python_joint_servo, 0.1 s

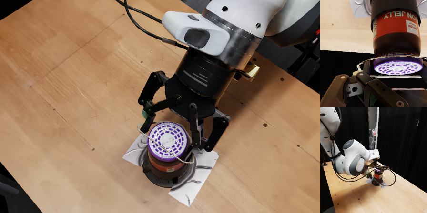R joints 24 32 -19 -129 -17 207 20, 679 113 132, 70 11 -71, -17 98 -2, 77. Camera 796 236 597, -31 -34 -89, -74 67 0
arm.servo_j([0.424, 0.557, -0.336, -2.246, -0.304, 3.615, 0.341])
arm.gripper.move(0.077)

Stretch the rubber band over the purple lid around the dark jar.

arm.servo_j([0.327, 0.553, -0.241, -2.153, -0.372, 3.481, 0.397])
